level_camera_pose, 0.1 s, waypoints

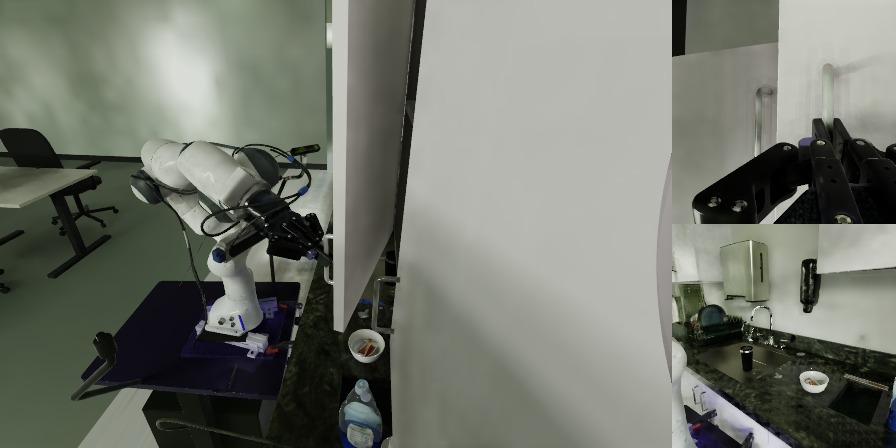R -18 322 476, 79 39 -48, 52 0 85, 9. Camera 902, 0 47 88, 100 0 0
R496581369579539452552500585009

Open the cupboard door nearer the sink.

R477581382573540444561500579000
